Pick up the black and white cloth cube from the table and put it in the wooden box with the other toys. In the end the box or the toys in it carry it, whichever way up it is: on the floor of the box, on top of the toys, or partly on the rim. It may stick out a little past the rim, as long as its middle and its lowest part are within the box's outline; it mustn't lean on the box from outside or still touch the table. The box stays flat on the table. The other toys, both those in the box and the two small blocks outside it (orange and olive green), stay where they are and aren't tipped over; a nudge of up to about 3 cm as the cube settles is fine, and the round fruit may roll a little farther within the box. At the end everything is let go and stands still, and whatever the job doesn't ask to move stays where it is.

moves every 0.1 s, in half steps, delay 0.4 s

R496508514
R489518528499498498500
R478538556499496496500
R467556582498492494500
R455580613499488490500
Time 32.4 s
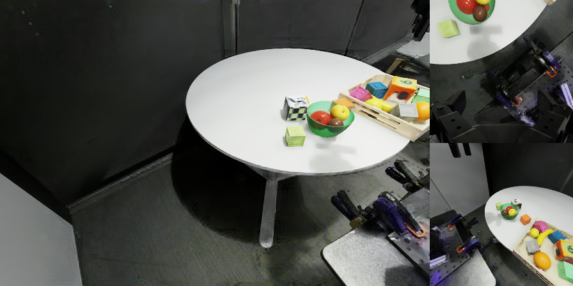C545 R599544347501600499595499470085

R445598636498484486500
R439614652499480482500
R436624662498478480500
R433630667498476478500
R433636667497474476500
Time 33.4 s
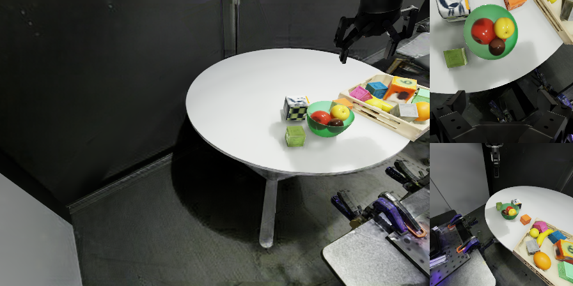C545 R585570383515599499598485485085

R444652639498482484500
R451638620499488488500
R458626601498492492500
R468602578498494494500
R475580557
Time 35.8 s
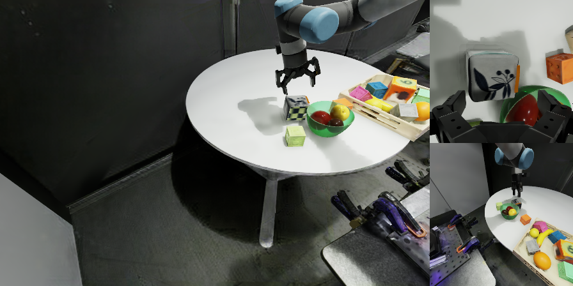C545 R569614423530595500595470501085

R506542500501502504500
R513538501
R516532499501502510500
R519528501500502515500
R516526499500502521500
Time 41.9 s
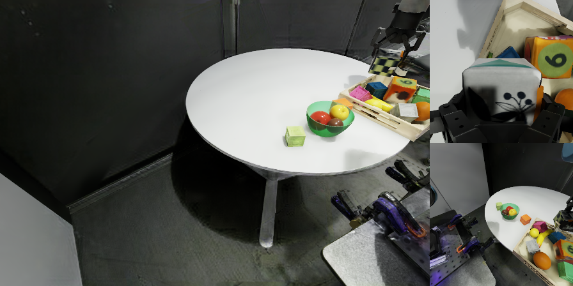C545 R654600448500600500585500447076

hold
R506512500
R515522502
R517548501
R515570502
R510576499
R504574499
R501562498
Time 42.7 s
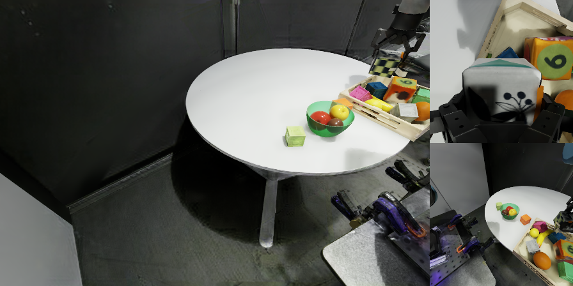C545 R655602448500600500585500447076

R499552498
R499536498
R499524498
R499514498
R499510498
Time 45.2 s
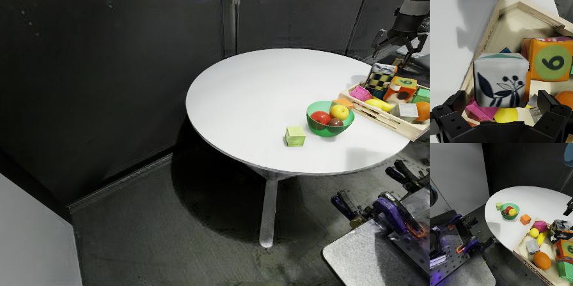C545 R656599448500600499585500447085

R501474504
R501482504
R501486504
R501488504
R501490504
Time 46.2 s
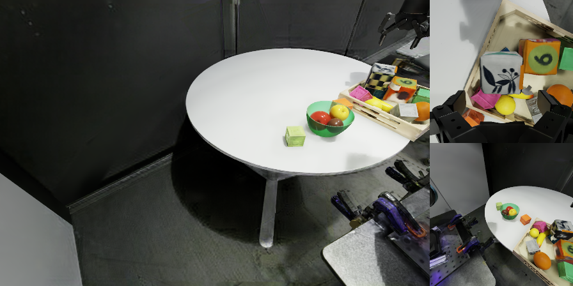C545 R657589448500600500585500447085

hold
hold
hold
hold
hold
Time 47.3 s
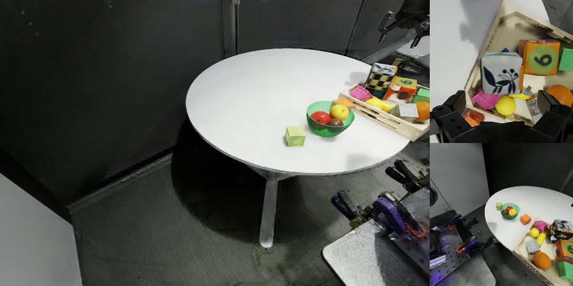C545 R657589448500600500585500447085

done
